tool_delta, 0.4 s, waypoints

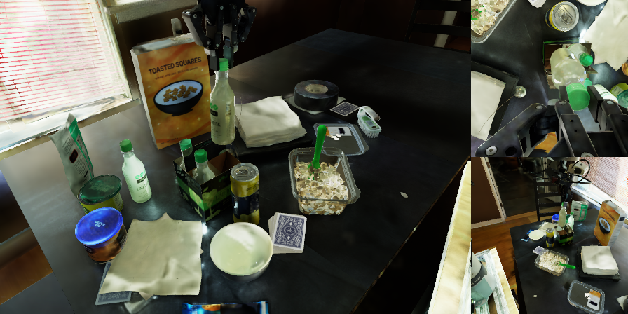R -34 196 541, -7 100 -7, -79 -10 -61, 25. Camera 533, -3 60 80, 100 5 0

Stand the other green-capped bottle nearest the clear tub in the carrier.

R490496555499498500475
